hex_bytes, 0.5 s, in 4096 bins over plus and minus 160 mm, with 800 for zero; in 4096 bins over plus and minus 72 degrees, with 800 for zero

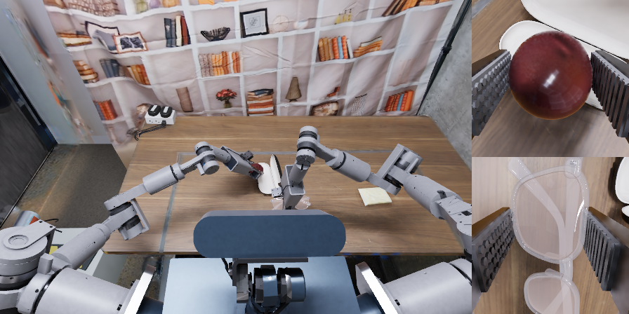R 164 828 544, -3 98 21, -7 -21 97, 46. L 77 836 711, 56 74 38, 56 0 -83, 53. Camera 917, 0 73 68, 100 0 0

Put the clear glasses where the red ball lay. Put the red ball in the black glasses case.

7FE8007F07FF7FF7FB81F8658718D77FF803801674
